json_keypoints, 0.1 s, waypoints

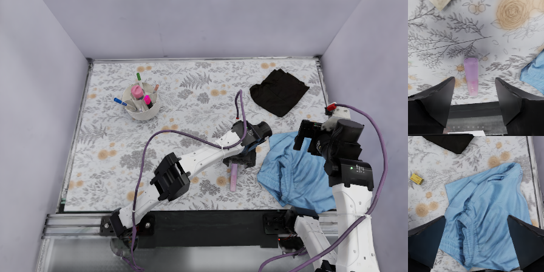R 263 -351 189, 71 -12 -69, -17 -98 -1, 93. L 220 -114 46, 6 -2 -100, -13 -99 2, 62. Camera 4 9 896, 37 0 -93, -1 -100 -1
{"right": {"points": [176.9, -336.1, 271.2, 272.4, -295.0, 188.8, 252.9, -406.3, 188.2]}, "left": {"points": [212.5, -110.8, 165.8, 214.6, -154.5, 46.7, 225.7, -72.9, 45.4]}}

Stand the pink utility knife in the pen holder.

{"right": {"points": [176.3, -336.2, 271.0, 272.1, -295.2, 189.0, 252.3, -406.4, 188.1]}, "left": {"points": [212.6, -108.7, 163.7, 207.5, -148.4, 43.2, 216.3, -66.0, 44.2]}}
